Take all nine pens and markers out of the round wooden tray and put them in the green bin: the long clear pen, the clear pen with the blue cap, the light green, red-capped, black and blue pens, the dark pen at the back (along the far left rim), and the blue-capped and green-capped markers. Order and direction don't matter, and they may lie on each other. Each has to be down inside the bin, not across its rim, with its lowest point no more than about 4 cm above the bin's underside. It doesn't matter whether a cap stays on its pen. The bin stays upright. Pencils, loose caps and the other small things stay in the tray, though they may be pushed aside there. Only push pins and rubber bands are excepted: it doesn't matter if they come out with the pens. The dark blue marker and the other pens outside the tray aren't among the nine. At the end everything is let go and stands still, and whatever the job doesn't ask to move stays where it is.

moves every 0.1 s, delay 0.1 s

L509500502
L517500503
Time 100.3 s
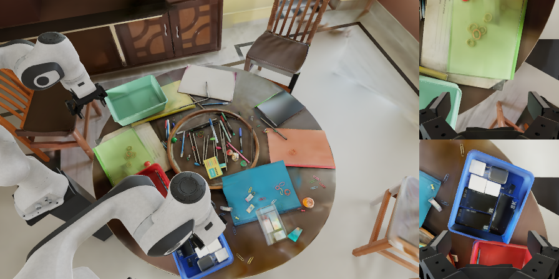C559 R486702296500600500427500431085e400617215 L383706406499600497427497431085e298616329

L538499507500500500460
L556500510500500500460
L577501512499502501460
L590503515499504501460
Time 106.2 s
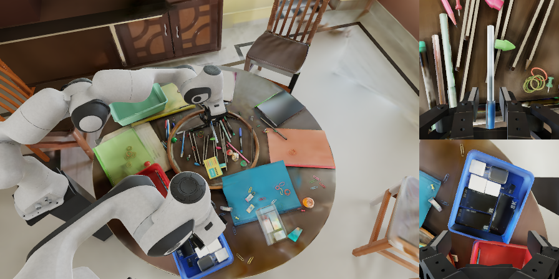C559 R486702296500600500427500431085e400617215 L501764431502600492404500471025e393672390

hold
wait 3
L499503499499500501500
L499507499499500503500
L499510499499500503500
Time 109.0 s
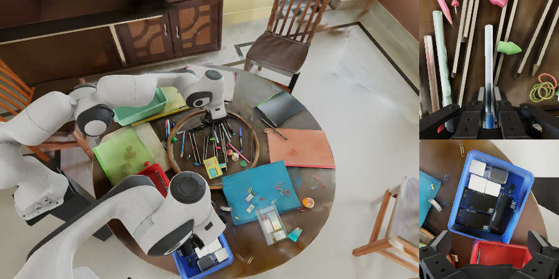C559 R486702296500600500427500431085e400617215 L502771430501600490404498471008e394678389

L497498500
L498499500
hold
hold
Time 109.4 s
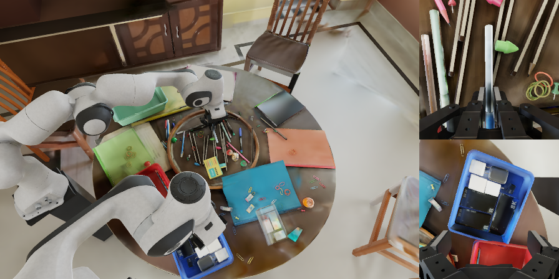C559 R486702296500600500427500431085e400617215 L501770430500600491404497471008e394677390

hold
hold
hold
hold
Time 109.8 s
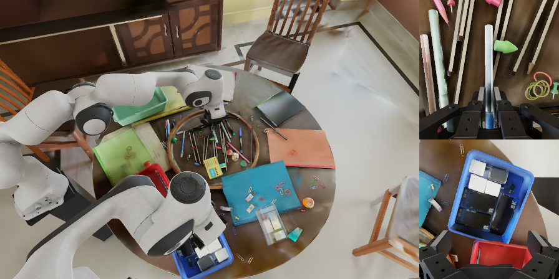C559 R486702296500600500427500431085e400617215 L501770430500600491404497471008e394677390

L501493501
L501486501
L498472504
L495460505
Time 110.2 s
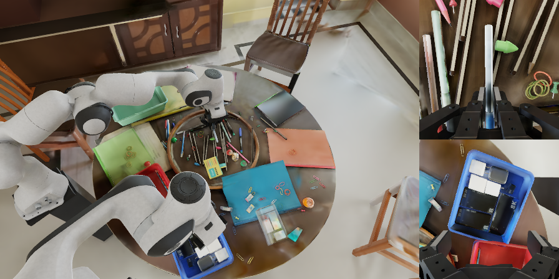C559 R486702296500600500427500431085e400617215 L501768430501600491404498471008e394675390

L479451512
L463447518
L440454525499499501492
L422462529498499501492
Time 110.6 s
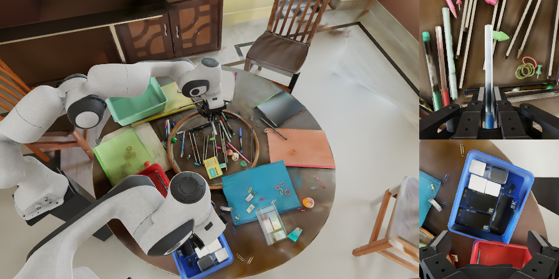C559 R486702296500600500427500431085e400617215 L497755435501600491405499470008e389665391

L410475530497497500492
L405485529497496498492
L405491526497495497492
L406494524498494497492
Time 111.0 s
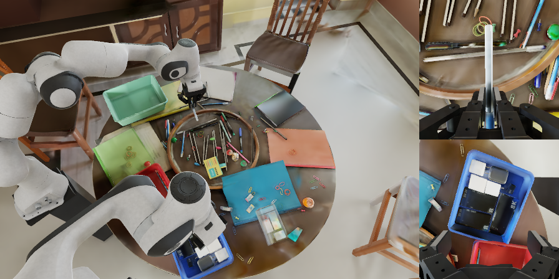C559 R486702296500600500427500431085e400617215 L473747448501599488406497466008e376646395

L409493524498494496492
L412492525498494496492
L415491526499494495492
L417490528499495495492
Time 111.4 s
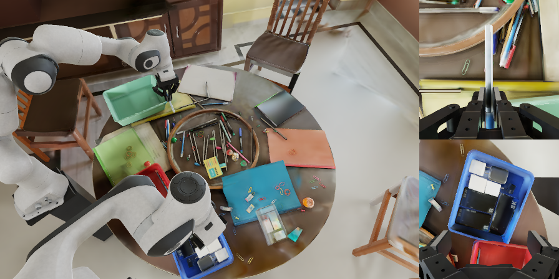C559 R486702296500600500427500431085e400617215 L443746458504598483409496459008e361633395

L419493529500496496492
L420496530500497496492
L425509531501498497492
L429520531502499497492
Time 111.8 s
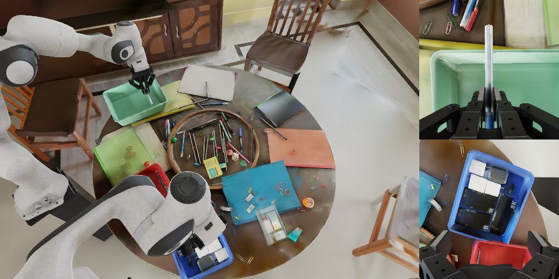C559 R486702296500600500427500431085e400617215 L415744467507598480412497453008e350626395

L449540524503501497492
L469556518503502498492
L491561510502502498492
L506562508502502498492
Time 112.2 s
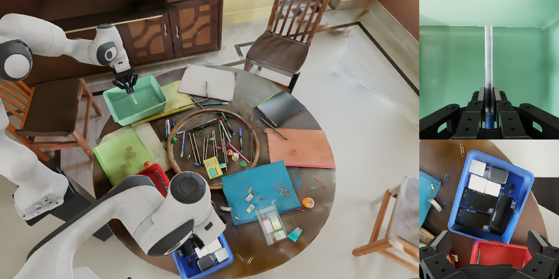C559 R486702296500600500427500431085e400617215 L395754473508598481413498452008e344626397

L513552508502502498492
L515541510502502498492
L516524511502502498492
L516512512503502498492
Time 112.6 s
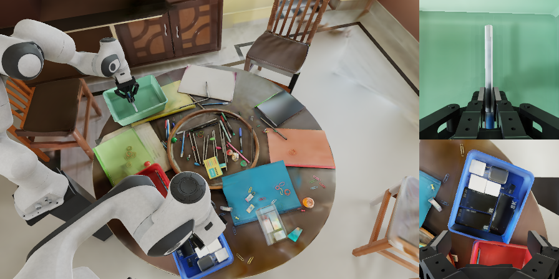C559 R486702296500600500427500431085e400617215 L393769472508598480413497451008e347632403

L517505513503502498492
L517502512503502498492
L516503512503502498492
L516503511502502498492
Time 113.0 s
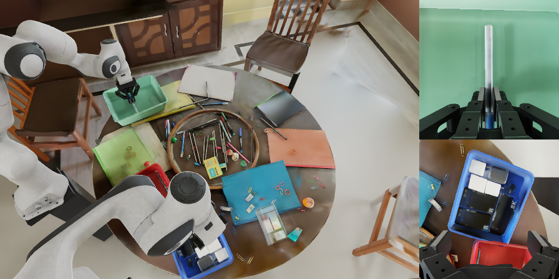C559 R486702296500600500427500431085e400617215 L394770473508598481412498452008e347633404

L513504509502502498492
L509505507
L504505504
L501503502
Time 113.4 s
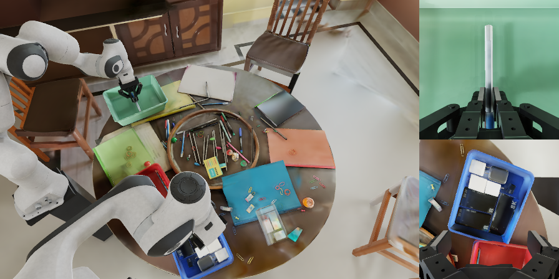C559 R486702296500600500427500431085e400617215 L397771475509598482412500453008e348634405

hold
hold
L499497499
L499498499
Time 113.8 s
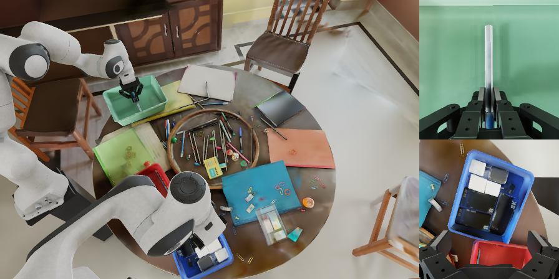C559 R486702296500600500427500431085e400617215 L398772475510598482412500453008e348635406

L498498499
L498498499
L498498499
L498498499
L498498499
L498498499
L498498499
L499498499
L499498498
L499499498
L499499497
L499500497
L499500498
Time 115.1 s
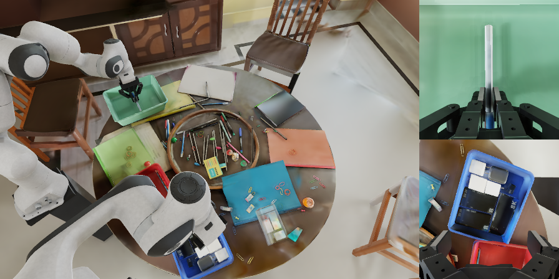C559 R486702296500600500427500431085e400617215 L398771475510598483412500453008e348635406

hold
hold
hold
hold
L501499500500500500517
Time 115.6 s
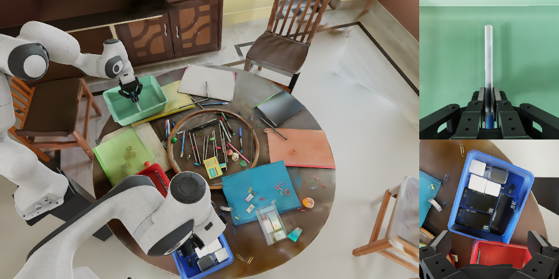C559 R486702296500600500427500431085e400617215 L397771475510598482412500453008e348635406

L501499500500500500517
L500490500500500500516
L500481500500500500507
L502462497
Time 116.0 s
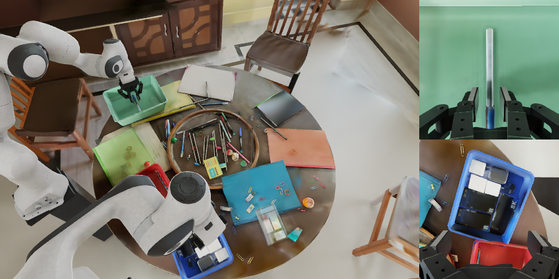C559 R486702296500600500427500431085e400617215 L398770475510598483412501453025e348634405

L503446494
L516437478499501501500
L529435462
L545452444501505503500
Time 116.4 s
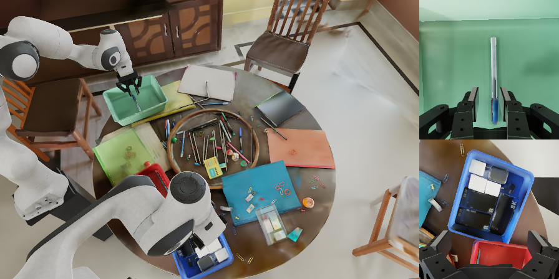C559 R486702296500600500427500431085e400617215 L402754474511598484411503455025e346627397

L554470432502508503500
L558490427504513504500
L556503428506515505500
L555509434509518505500
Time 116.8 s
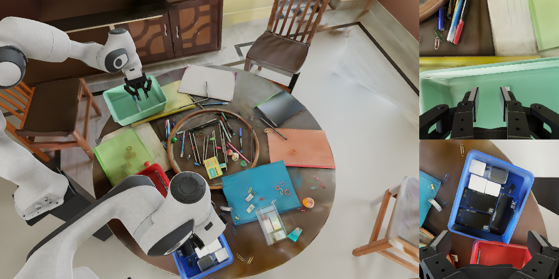C559 R486702296500600500427500431085e400617215 L418746455509598484406503465025e348622388

L556511438510519504500
L557511440511519503500
L559510441511518503500
L560512442510516502500
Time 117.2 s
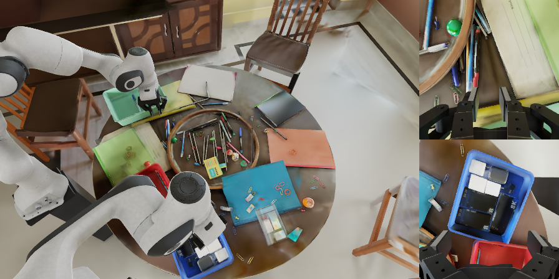C559 R486702296500600500427500431085e400617215 L436748433503599490401502486025e353621381

L562516443509514502500
L561525448506510501500
L561532454505507501500
L552541467503503501500
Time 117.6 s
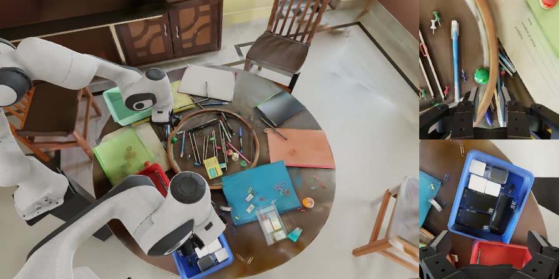C559 R486702296500600500427500431085e400617215 L452750413500600497400500502025e360623377

L543547478
L531545492
L522541502
L516529508503498500500
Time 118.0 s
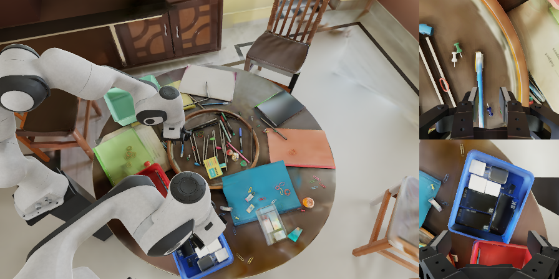C559 R486702296500600500427500431085e400617215 L462762402499600497400500505025e369629378

L513518510503498499500
L512510508503498499500
L511506507503498500500
L510506506503498500500
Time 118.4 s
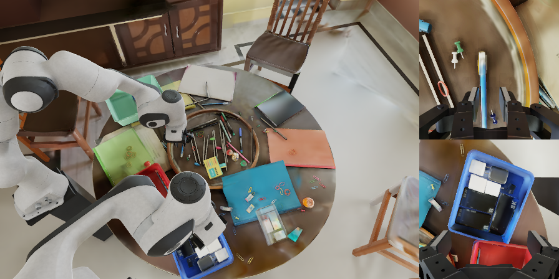C559 R486702296500600500427500431085e400617215 L463765403500600497400500505025e372632380

L509506506503499500500
L508507504
L506506503
L504505502
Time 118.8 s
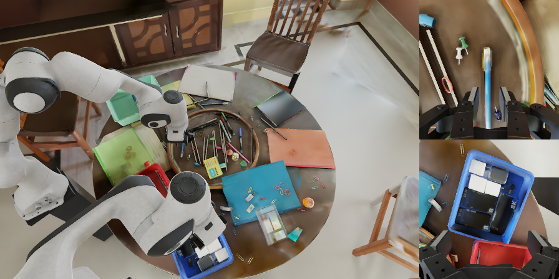C559 R486702296500600500427500431085e400617215 L464766404500600499400500504025e373633380

L502502501
hold
L499498500
L499498500
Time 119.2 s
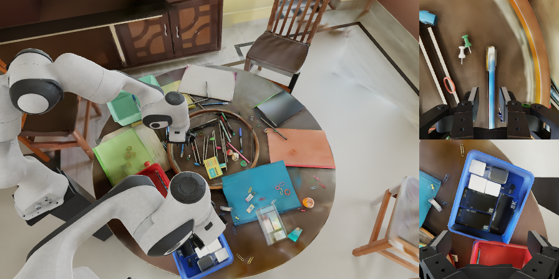C559 R486702296500600500427500431085e400617215 L465767405500600500400500504025e374634380

L498498500
L498498500
L498498500
L498498500
L498498500
L498498500
L498498500
L498498500
L498498500
L498499499
L497499499
L497500499
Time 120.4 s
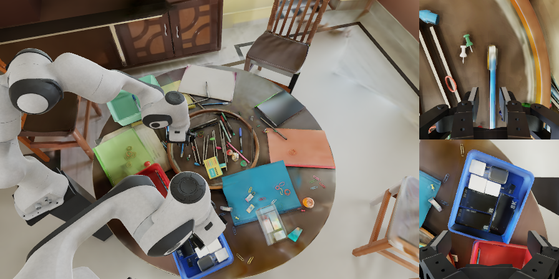C559 R486702296500600500427500431085e400617215 L465766405500600500400500504025e374634380

L498500499
hold
hold
hold
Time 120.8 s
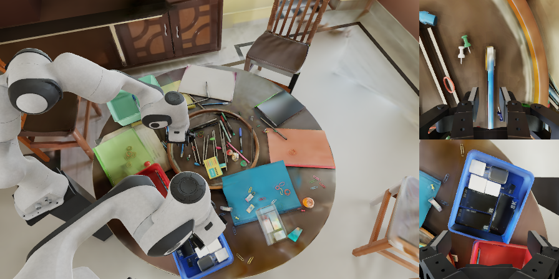C559 R486702296500600500427500431085e400617215 L465766404500600500400500504025e374634380

hold
L499504501
L499509501
L499511501
L500513501
L502513501
L504514501
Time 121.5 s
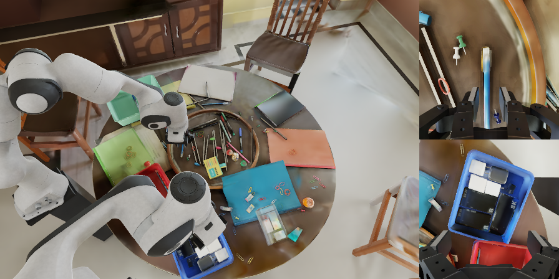C559 R486702296500600500427500431085e400617215 L464768404500600500400500504025e374634380

L505514501
L505514501
L505514501
L505513500
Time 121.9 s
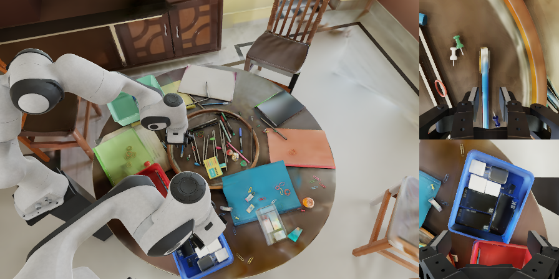C559 R486702296500600500427500431085e400617215 L463770404500600500400500504025e374634381

L505513500
L504513500
L504513500
L505512500
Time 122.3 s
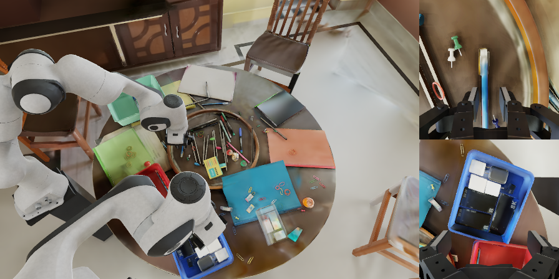C559 R486702296500600500427500431085e400617215 L463771404500600500400500504025e375635381

L505512501
L505511501
L505511501500500500475
L506510500500500500475
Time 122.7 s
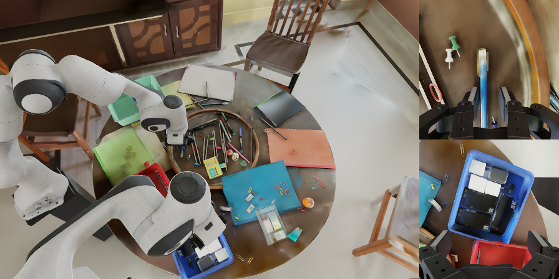C559 R486702296500600500427500431085e400617215 L463772404500600499400500504023e375635381

L506510500500500500479
L506509500500500500488
L506509500500500500491
L506508500500500500491
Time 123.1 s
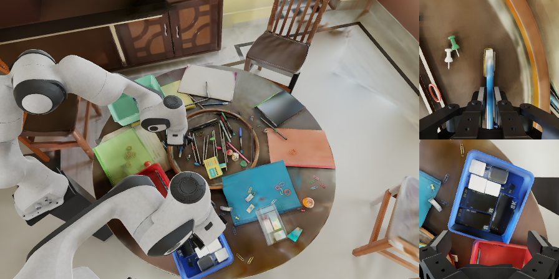C559 R486702296500600500427500431085e400617215 L463772404500600500400500504009e375636381

L506508500500500500491
L506508500
L506508500
L506508500
L506508500
L506508500
L506508500
L506508500
L506505500
L506502500
L506499500
L506497500
L506494500
L506491500
L505487500
L503484499
L502476498
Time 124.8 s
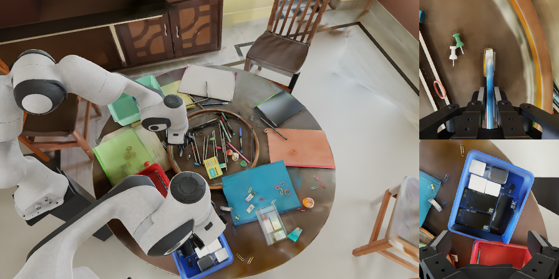C559 R486702296500600500427500431085e400617215 L464771405501600500400501504009e375635381

L500469497
L497452497
L495437498
L480428513498497502491
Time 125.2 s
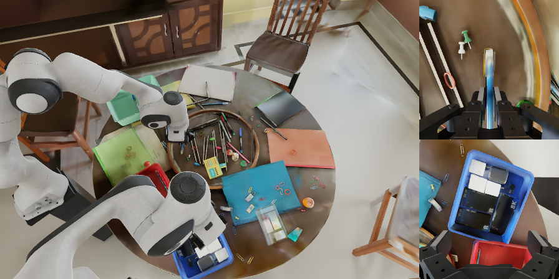C559 R486702296500600500427500431085e400617215 L465763406501600502400501504009e371631379

L465425528498496502491
L445440546498491502491
L431458556497487502491
L423477560497482502491
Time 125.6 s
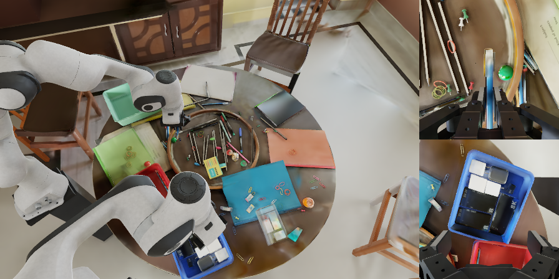C559 R486702296500600500427500431085e400617215 L459746417501600503400501498009e363624377

L421489560497479502491
L424495559497478501491
L428495557497477500491
L432497557497478499491
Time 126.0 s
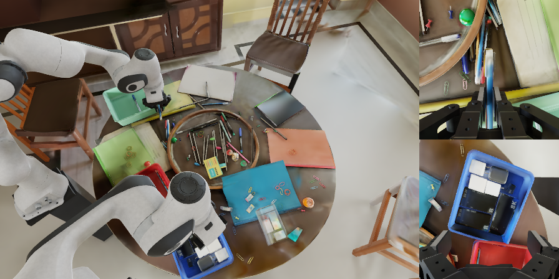C559 R486702296500600500427500431085e400617215 L436743439499600502403499475009e353620379

L434498558498480499491
L438510557498485498491
L441520556498489498491
L457542542498494498491
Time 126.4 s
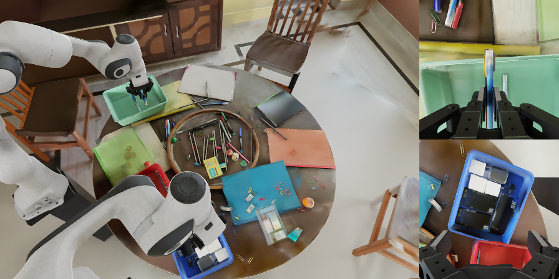C559 R486702296500600500427500431085e400617215 L414744460498600502410499456009e349620383

L471561530498497498491
L490568514
L502567504498501498491
L507552500
